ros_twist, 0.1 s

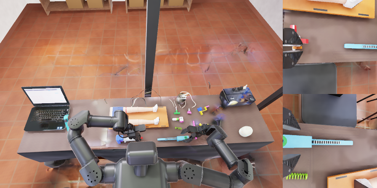R 283 -365 61, -1 47 -88, 100 0 -1, 54. L 279 2 92, 0 -31 -95, -100 0 0, 13. Camera -82 -1 1339, 53 -2 -84, -4 -100 0

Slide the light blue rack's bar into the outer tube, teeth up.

right_twist: {linear: {x: 0.000, y: 0.000, z: 0.000}, angular: {x: 0.00, y: 0.00, z: 0.00}}
right_gripper: {position: 0.055}
left_twist: {linear: {x: 0.000, y: 0.000, z: 0.000}, angular: {x: 0.00, y: 0.00, z: 0.00}}
left_gripper: {position: 0.021}
